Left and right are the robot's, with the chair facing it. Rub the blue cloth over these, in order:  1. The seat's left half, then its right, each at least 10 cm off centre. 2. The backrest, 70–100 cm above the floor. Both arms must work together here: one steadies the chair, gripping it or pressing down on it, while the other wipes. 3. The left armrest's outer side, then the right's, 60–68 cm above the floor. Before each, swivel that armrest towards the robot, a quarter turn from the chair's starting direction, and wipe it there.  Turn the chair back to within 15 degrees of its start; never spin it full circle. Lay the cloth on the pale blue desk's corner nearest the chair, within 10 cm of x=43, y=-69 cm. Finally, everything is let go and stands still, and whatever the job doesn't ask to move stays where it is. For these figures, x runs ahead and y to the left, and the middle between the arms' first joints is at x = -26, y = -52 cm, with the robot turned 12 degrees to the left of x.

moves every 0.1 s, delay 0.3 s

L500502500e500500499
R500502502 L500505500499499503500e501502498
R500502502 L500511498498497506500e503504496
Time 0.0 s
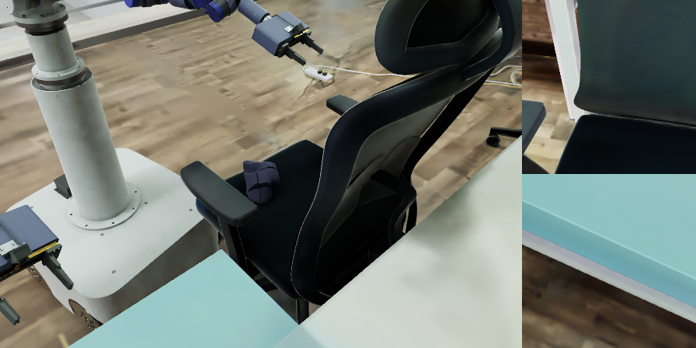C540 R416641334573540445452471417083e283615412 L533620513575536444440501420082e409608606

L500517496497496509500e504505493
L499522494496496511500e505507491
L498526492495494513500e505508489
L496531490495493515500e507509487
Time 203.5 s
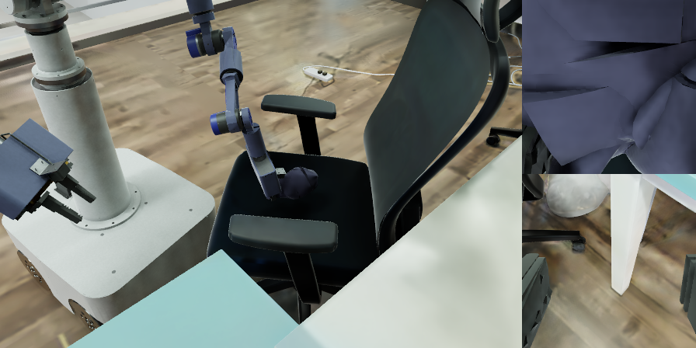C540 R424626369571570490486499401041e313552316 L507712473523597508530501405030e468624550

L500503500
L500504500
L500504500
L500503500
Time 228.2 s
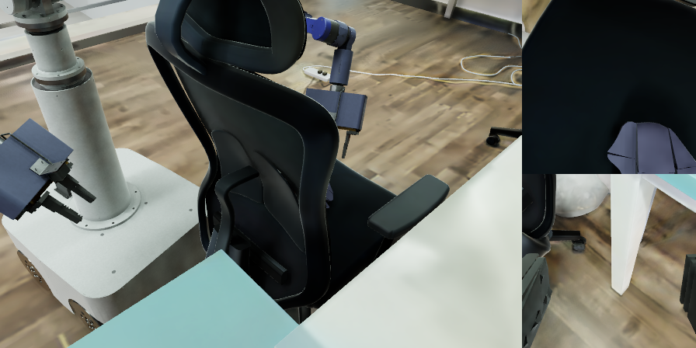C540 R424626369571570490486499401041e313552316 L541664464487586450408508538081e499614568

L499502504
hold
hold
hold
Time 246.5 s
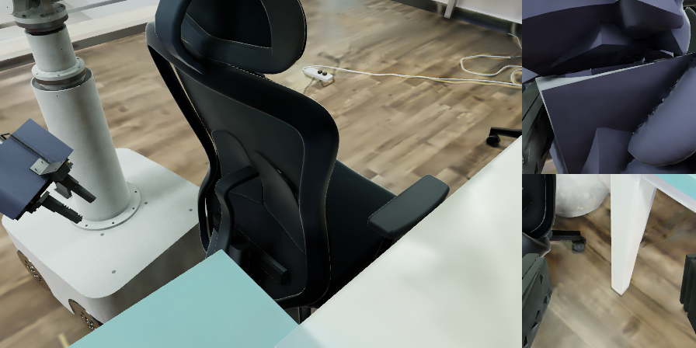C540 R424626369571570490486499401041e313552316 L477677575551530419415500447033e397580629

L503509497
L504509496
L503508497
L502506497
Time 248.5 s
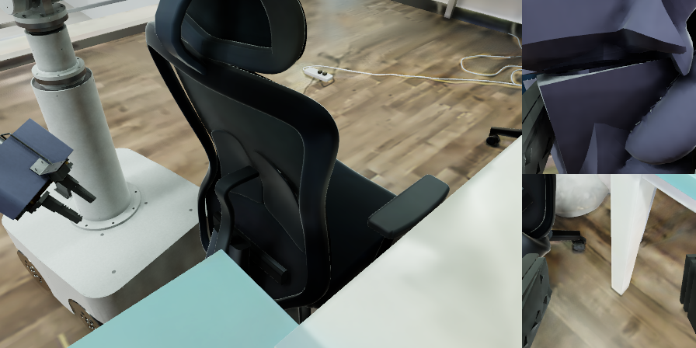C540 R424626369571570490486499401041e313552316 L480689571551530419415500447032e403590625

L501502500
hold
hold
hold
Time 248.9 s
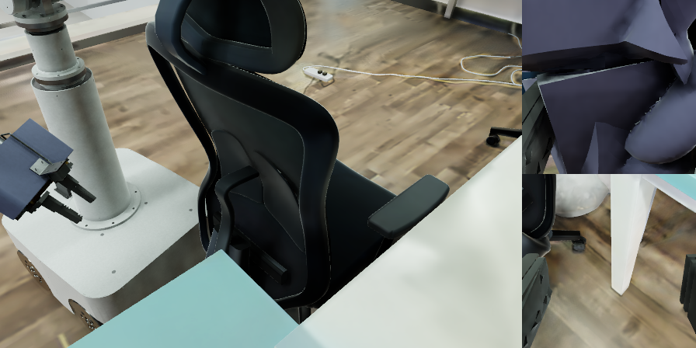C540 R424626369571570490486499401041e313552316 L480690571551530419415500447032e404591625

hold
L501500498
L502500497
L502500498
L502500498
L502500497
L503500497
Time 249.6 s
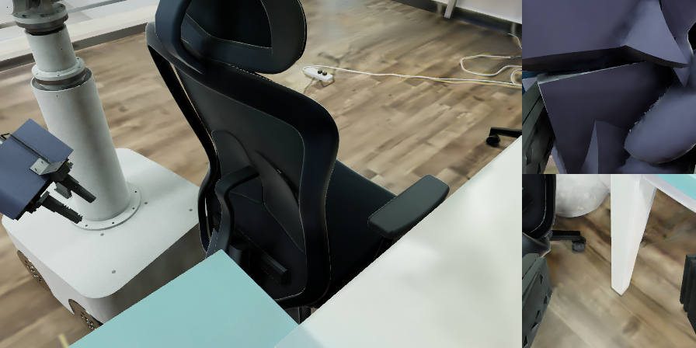C540 R424626369571570490486499401041e313552316 L481691570550530419415500447032e404592625

L503500498
L502500498
L502500497
hold
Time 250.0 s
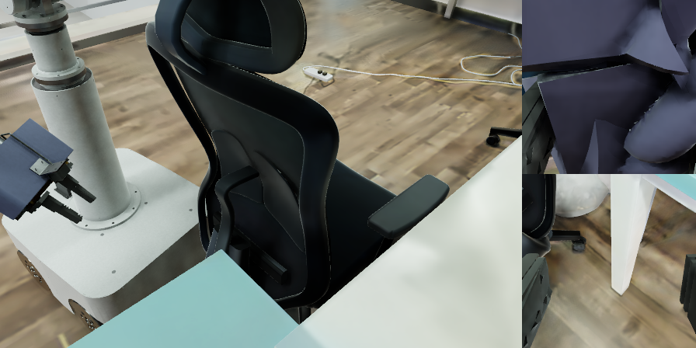C540 R424626369571570490486499401041e313552316 L482690569551530419415500447032e405592624

L501500499
L502500498
L503500497
L503500498
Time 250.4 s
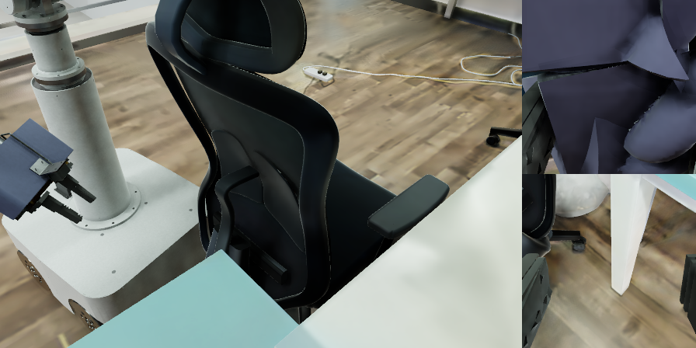C540 R424626369571570490486499401041e313552316 L483690568551530419415500447031e405592624

L502500498
L502500497
L502500497
L502500498
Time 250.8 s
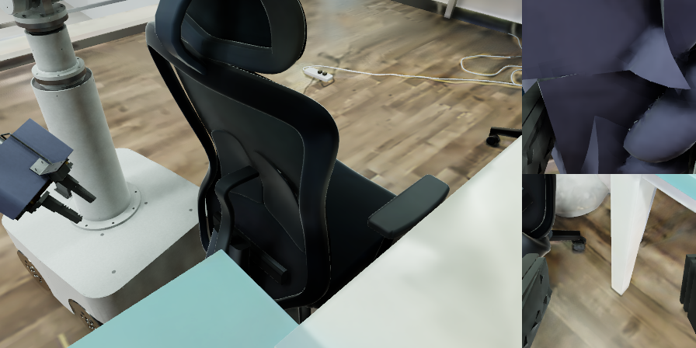C540 R424626369571570490486499401041e313552316 L484690568551530419415500447031e405593624

L503500498
L502500498
L501501498
L502501498500500500470
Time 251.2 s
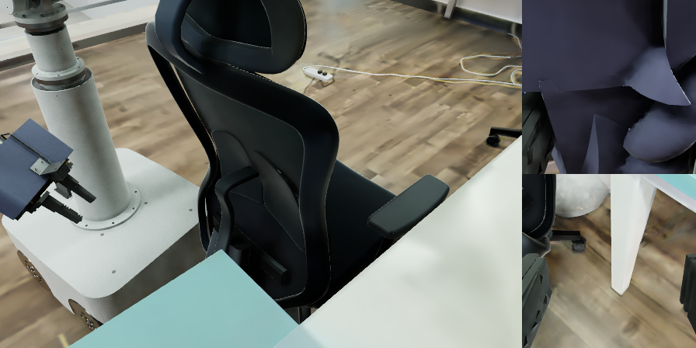C540 R424626369571570490486499401041e313552316 L484690567551530419415500447031e405593624

L503500498
L502500498
L502500497
L502500497
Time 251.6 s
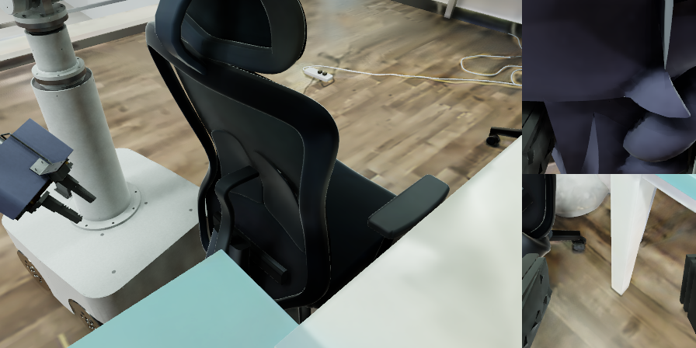C540 R424626369571570490486499401041e313552316 L485691566551530419415500447031e406593624

L502500498
L502500498
L502500498
L502500498
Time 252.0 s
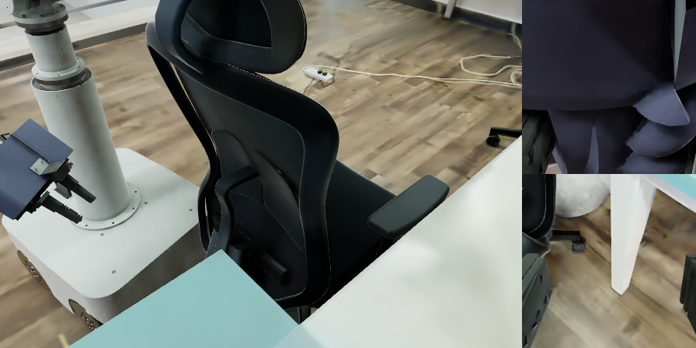C540 R424626369571570490486499401041e313552316 L486691565551530419415500447031e406594624

L502500497
L502500497
L500500500
L500500500
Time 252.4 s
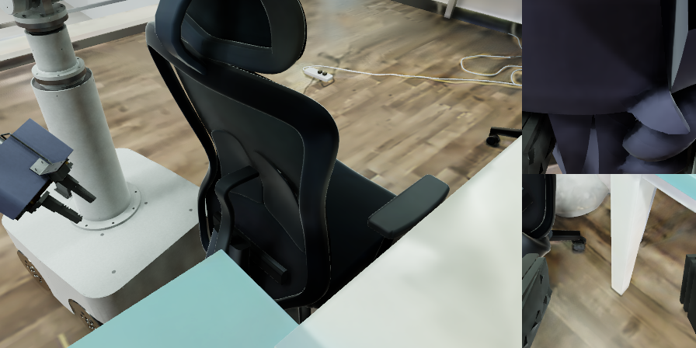C540 R424626369571570490486499401041e313552316 L487691564551530419415501447031e406594623

hold
hold
hold
hold
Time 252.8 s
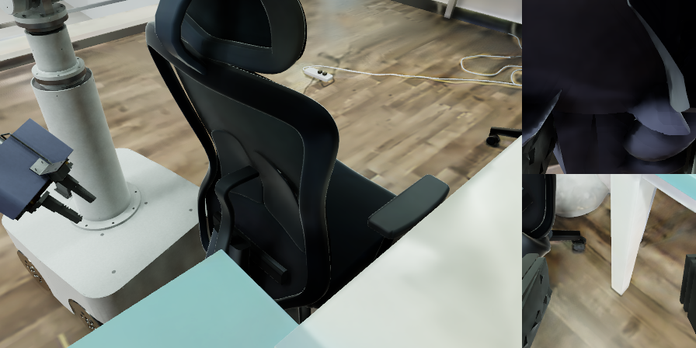C540 R424626369571570490486499401041e313552316 L487691563551530419415501447031e406594623

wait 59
L499500499
L498500498
L497500498
L497500498
L497500498
L498500497
L498500497
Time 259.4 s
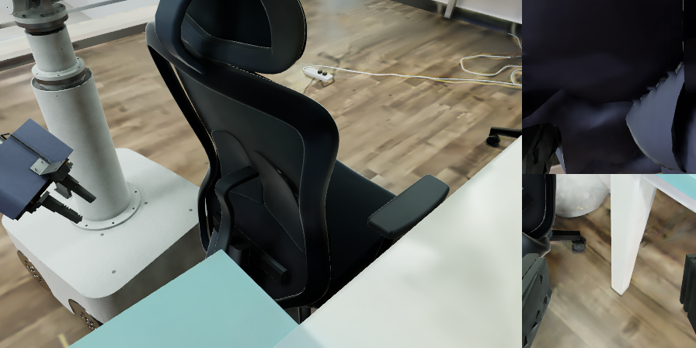C540 R424626369571570490486499401041e313552316 L487690563551530419415500447029e406594623

L497500498
L497500498
L497501497
L497501497
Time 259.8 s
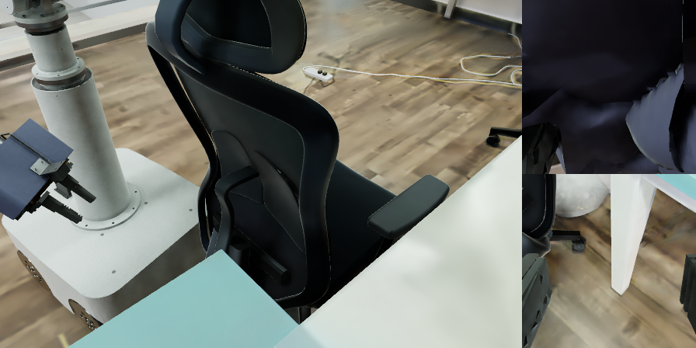C540 R424626369571570490486499401041e313552316 L486690562551530419415500447029e405594623

L497500497
L497500498
L497500498
L497500497
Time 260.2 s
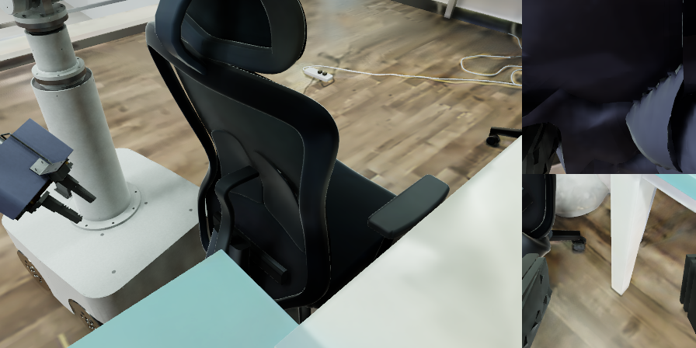C540 R424626369571570490486499401041e313552316 L485691561551530419415500447029e404594622

L497500497
L498500498
L498500498
L497500497
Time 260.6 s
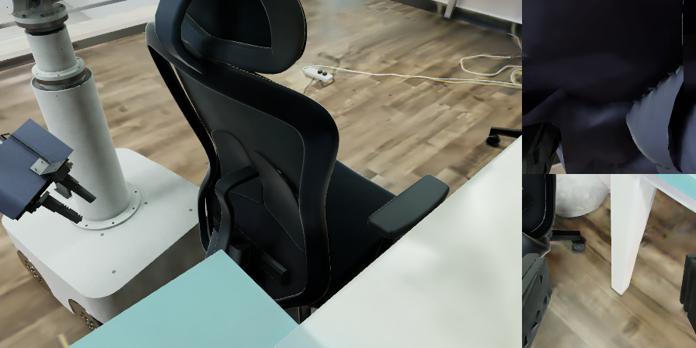C540 R424626369571570490486499401041e313552316 L484690560551530419415500447029e403594622

L497500497
L497500498
L497500498
L497500497
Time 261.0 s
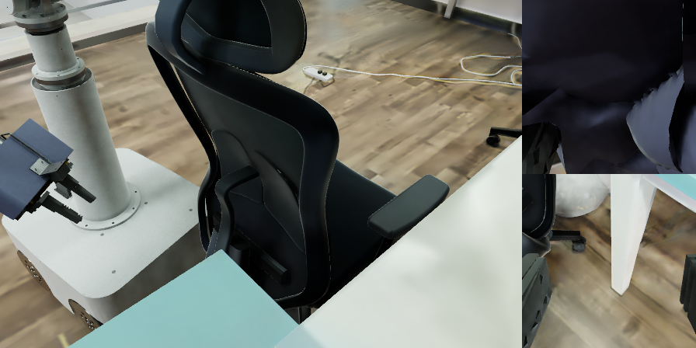C540 R424626369571570490486499401041e313552316 L483690559551530419415500447029e402593621

L498500497
L498500497
L497500497
L497500497
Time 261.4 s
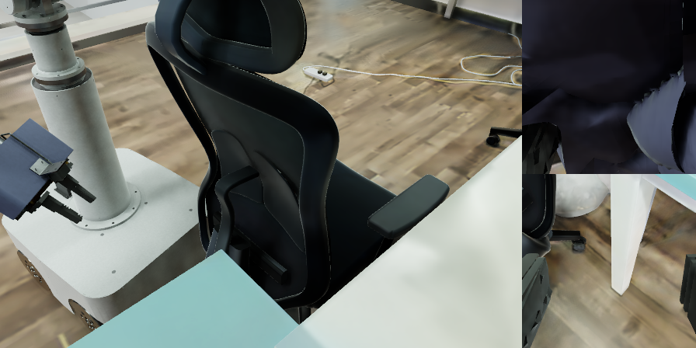C540 R424626369571570490486499401041e313552316 L482690558551530419415500447029e402593621

L497501498
L497500497
L498500497
L498500497
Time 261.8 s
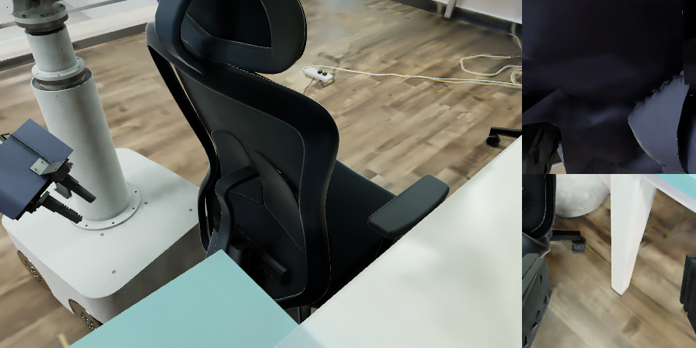C540 R424626369571570490486499401041e313552316 L481690557551530419415500447029e401593620

L497500497
L497500497
L498500497
L497500497
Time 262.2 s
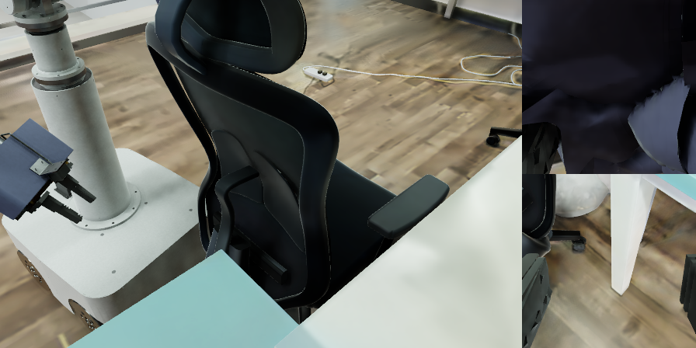C540 R424626369571570490486499401041e313552316 L480690556551530419415500447029e400593620

L497500497
L498500498
L497500498
L497500497
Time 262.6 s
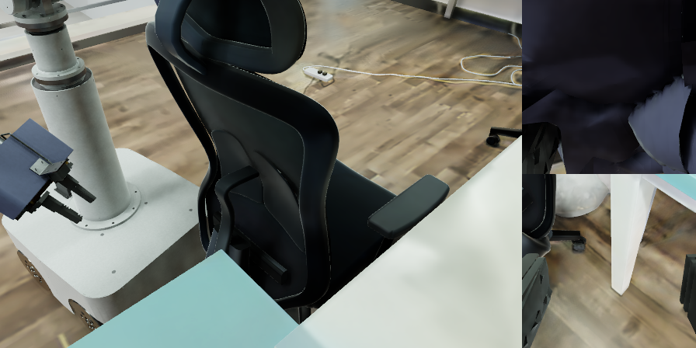C540 R424626369571570490486499401041e313552316 L479690555551530419415500447029e400593619

L497500497
L498500497
L498501497
L497501497
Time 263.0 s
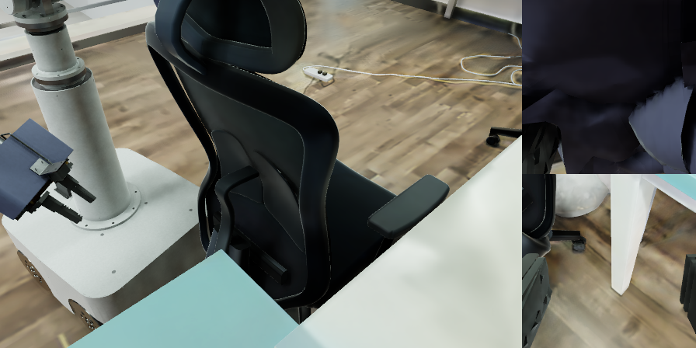C540 R424626369571570490486499401041e313552316 L478690554551530419415500447029e399593618

L498500498
L498500498
L497500497
L497500497
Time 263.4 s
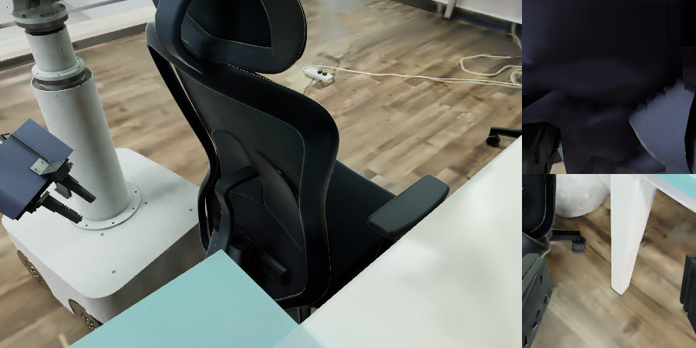C540 R424626369571570490486499401041e313552316 L477691553551530419415500447029e398593618

L498500497
L498500497
L498500497
L497500497
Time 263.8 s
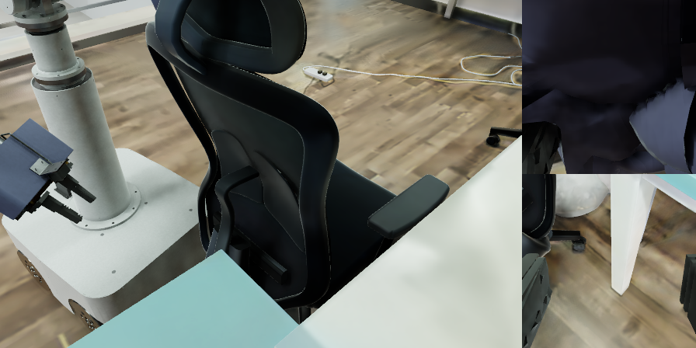C540 R424626369571570490486499401041e313552316 L476690552551530419415500447029e398593617

L497500498
L498500497
L498500497
L497500497
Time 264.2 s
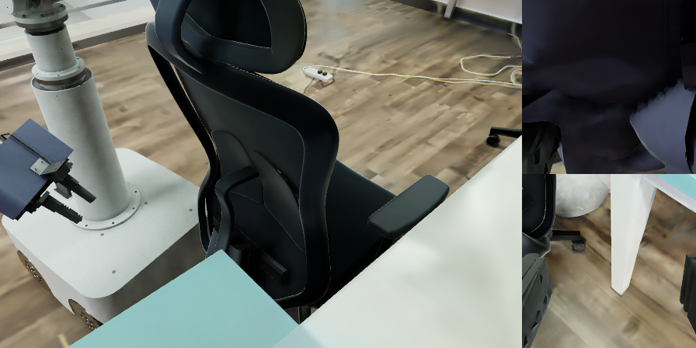C540 R424626369571570490486499401041e313552316 L475690551551530419415500447029e397592617

L497500497
L498500498
L498500498
L498500497
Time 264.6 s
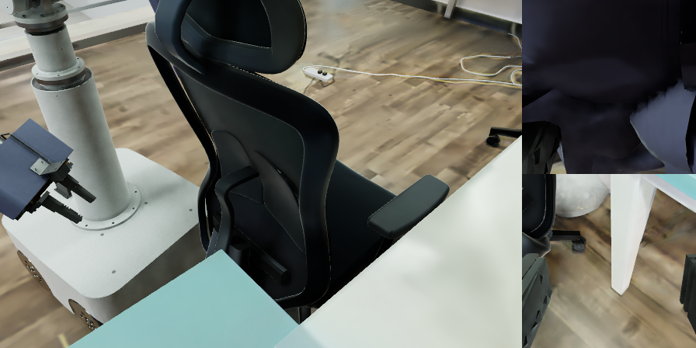C540 R424626369571570490486499401041e313552316 L474690549551530419415500447029e396592616

L497500497
L497500497
L498500497
L498500497
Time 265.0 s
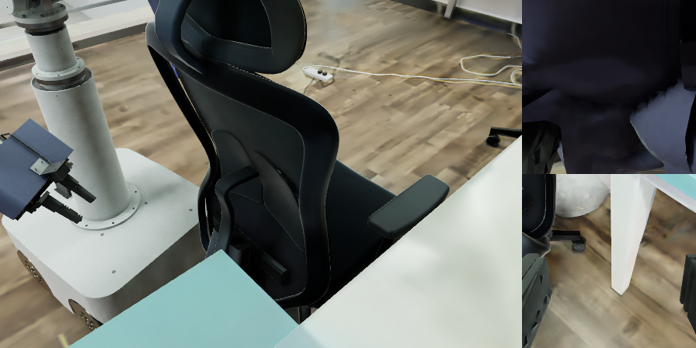C540 R424626369571570490486499401041e313552316 L473690549551530419415500447029e396592616

L497500497
L497500497
L497500497
L498501498
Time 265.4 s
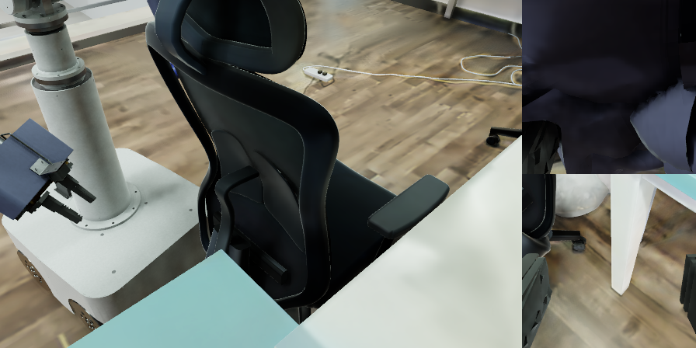C540 R424626369571570490486499401041e313552316 L472690547551530419415500447029e395592615

L499501498
L498500498
L498500497
L498500497
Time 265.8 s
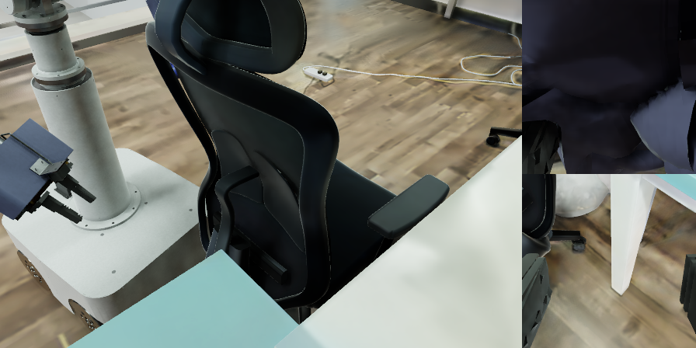C540 R424626369571570490486499401041e313552316 L471691546551530419415500447029e394592614

L498500497
L497500497
L497500497
L498500497
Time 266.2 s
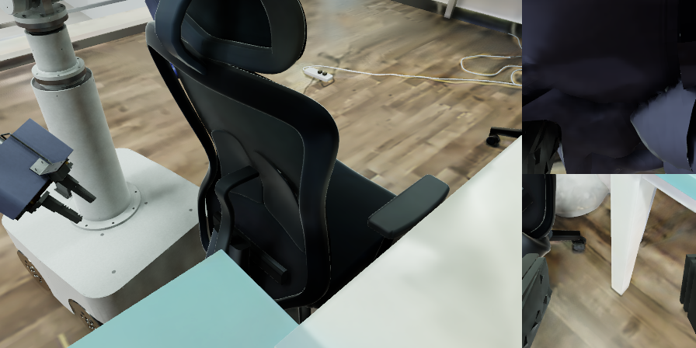C540 R424626369571570490486499401041e313552316 L470691545551530419415500447029e394592614

L498500497
L498500497
L498500497
L498500497
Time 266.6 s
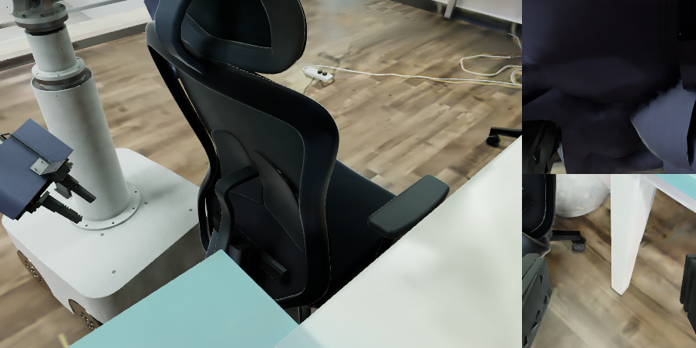C540 R424626369571570490486499401041e313552316 L469691544551530419415500447029e393592613

L497500497
L497500497
L498500497
L498500497
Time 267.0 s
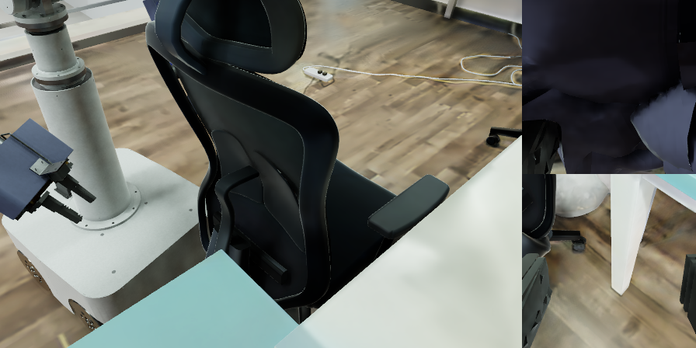C540 R424626369571570490486499401041e313552316 L469691543551530419415500447029e393592612

L498500497
L498500497
L498500498
L498500497
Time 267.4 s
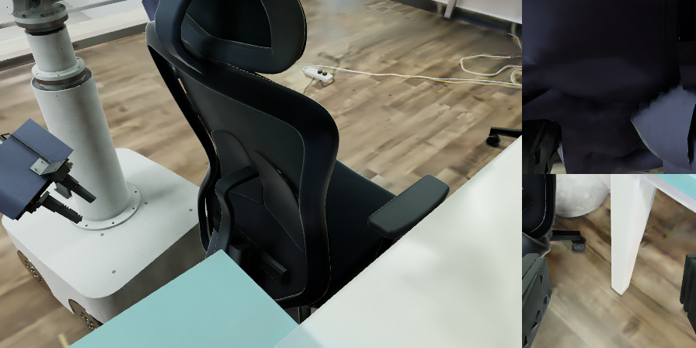C540 R424626369571570490486499401041e313552316 L468691542551530419415500447029e392592612

L499500498
hold
hold
hold
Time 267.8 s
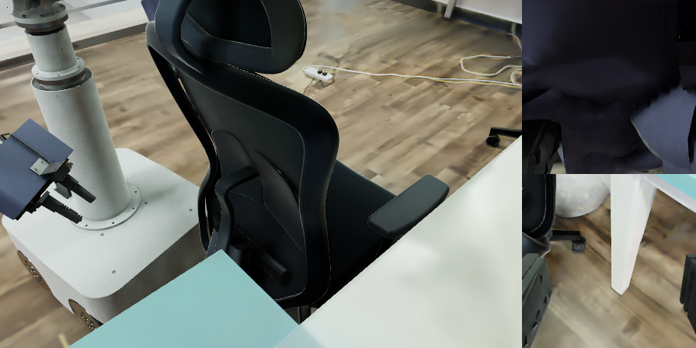C540 R424626369571570490486499401041e313552316 L467691541551530419415500447029e392592611

L495499504
L492498509
L491497510
L492498509499500500490
L493476511
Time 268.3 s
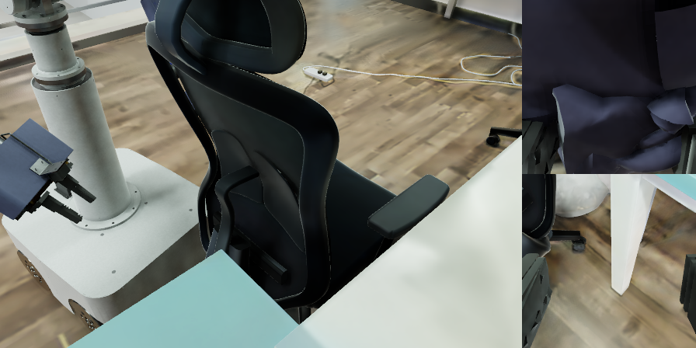C540 R424626369571570490486499401041e313552316 L466690541550530419415500447029e391591612

L494454513
L496448508502500502490
L501447502504500503490
L509450494505500503490
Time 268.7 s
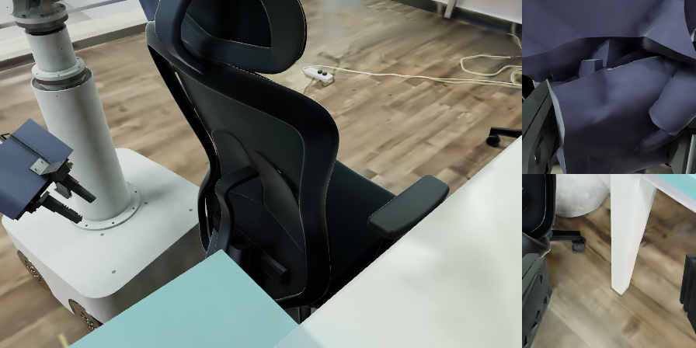C540 R424626369571570490486499401041e313552316 L463679546551528419415500447028e387582615

L516453489506500503490
L512471490504500502490
L507490494
L506496494501500501490
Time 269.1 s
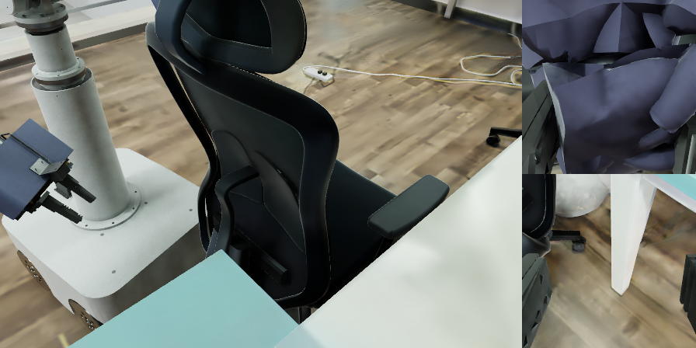C540 R424626369571570490486499401041e313552316 L466660545550535421415500447028e381566621

L505496495
L504496496501500500490
L504497496
L504497496
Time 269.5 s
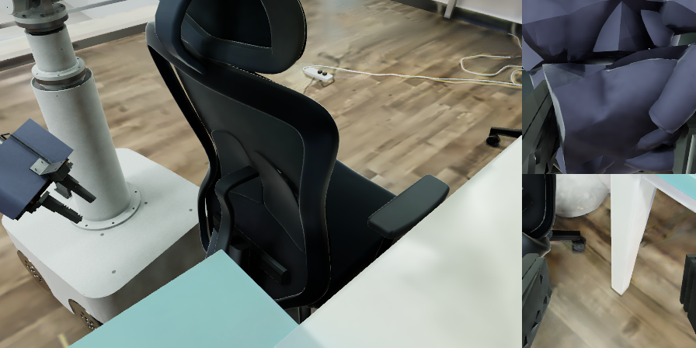C540 R424626369571570490486499401041e313552316 L470654541549538422415500447028e381562624

L504497497501500501490
L503498497
L503498497
L503498498
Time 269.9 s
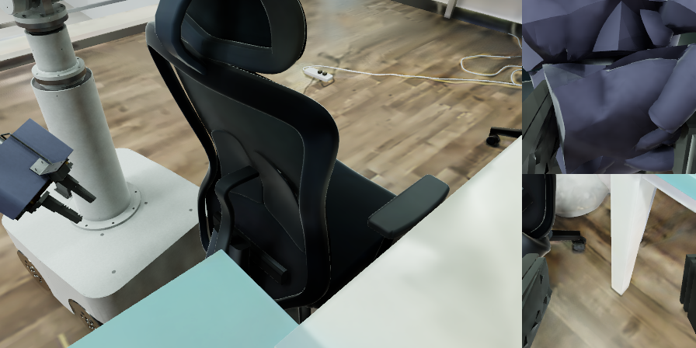C540 R424626369571570490486499401041e313552316 L472653539549540422415500447028e382562624

L502498498
L502498498
L502499498501500500490
L502499498
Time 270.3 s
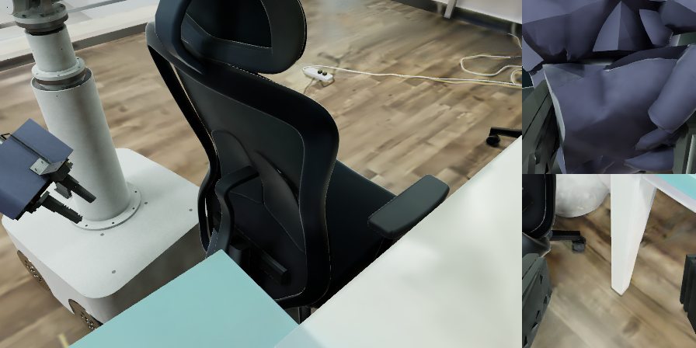C540 R424626369571570490486499401041e313552316 L473652539549540422415500447028e383562625

L502498498
L502498498
L502499499501500501490
L502499499
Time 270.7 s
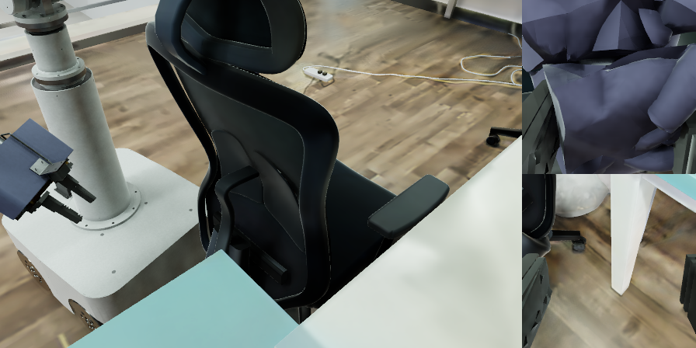C540 R424626369571570490486499401041e313552316 L474651538549541423415500447028e384562626

L502498498
L502498498
L501499498
hold
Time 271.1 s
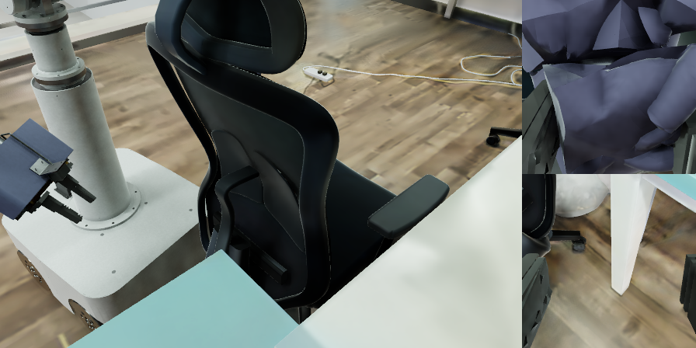C540 R424626369571570490486499401041e313552316 L475651537548542423415500447028e384562627

hold
hold
hold
L506501498500499500490e502504500
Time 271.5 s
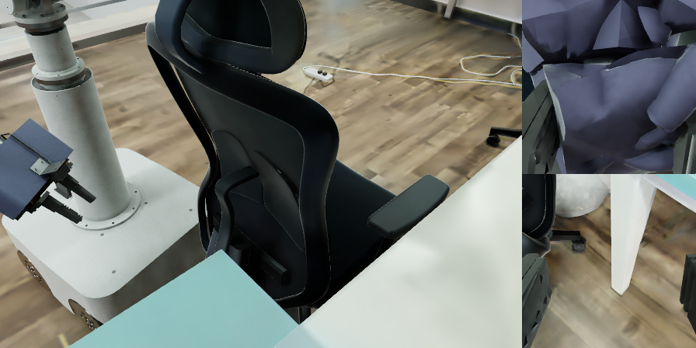C540 R424626369571570490486499401041e313552316 L475650536548542423415500447028e385563627

L523503492500497498490e508518500
L543505484500494496490e517535498
L557506475499492496490e526549495
L564506467499492498490e536558492
L566505459499494500490e545562487
L561503451499498501490e552562483
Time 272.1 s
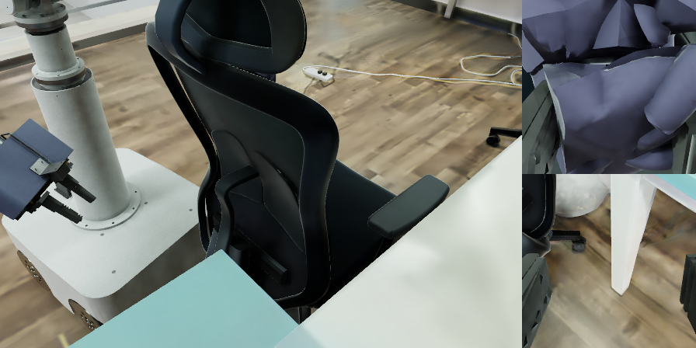C540 R424626369571570490486499401041e313552316 L488653532555541427419503441028e391573626

L553500446501501502490e557556479
L543496444501504503490e558549477
L531492446501507503490e555539477
L521490453502508503490e548529479
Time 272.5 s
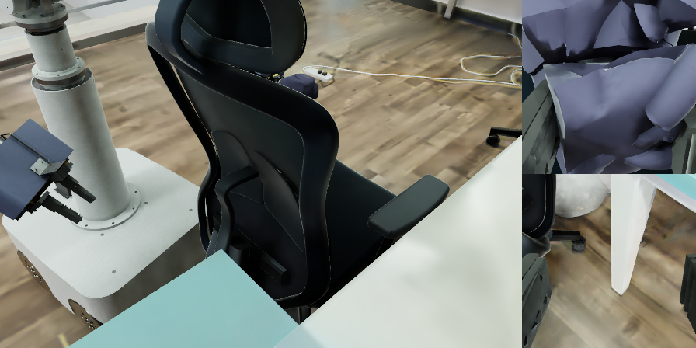C540 R424626369571570490486499401041e313552316 L517655511558542431423502437028e413599620

L513492465502508502490e538520483
L507493479501505501490e523511490
L502497492e509504496
hold
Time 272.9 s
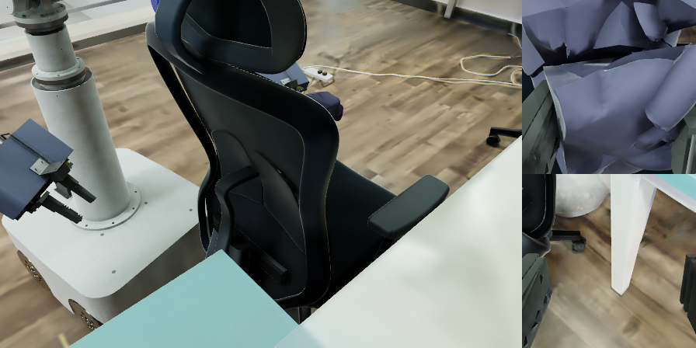C540 R424626369571570490486499401041e313552316 L526653493549546426417501445028e431613612

hold
hold
hold
L500500499e502500501
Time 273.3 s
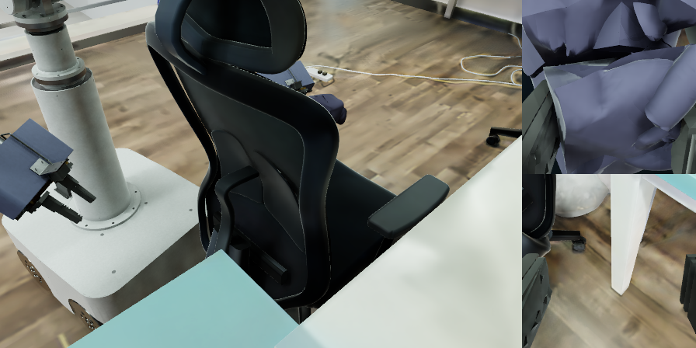C540 R424626369571570490486499401041e313552316 L527652489547547425415501447028e436615610

L498501498500502500490e505500502
L495503495501505500490e508500503
L493504493502506501490e513500503
L491504492502508500490e517499505
L489506491502510500490e520498506
L486507490502511501490e523498507
